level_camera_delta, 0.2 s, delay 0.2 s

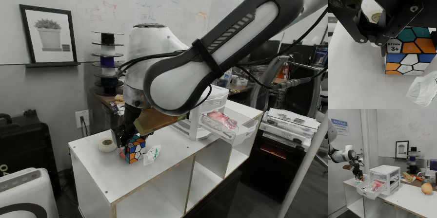R -68 328 452, -11 98 14, 74 -1 67, 59. Camera 362, 3 39 92, 100 -8 0

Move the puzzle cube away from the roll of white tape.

R496501501500500503460
